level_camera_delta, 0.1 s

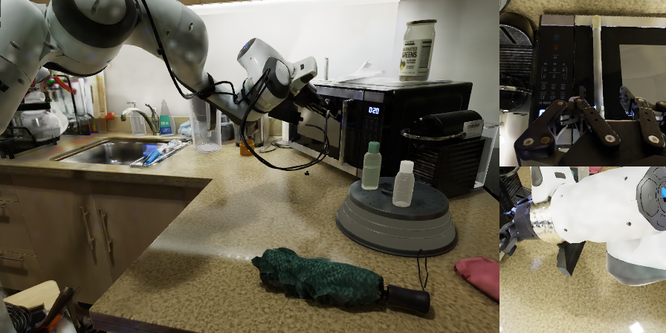R 245 175 919, 74 58 34, -42 1 91, 50. Camera 392, -1 33 94, 100 3 0

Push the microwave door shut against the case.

done
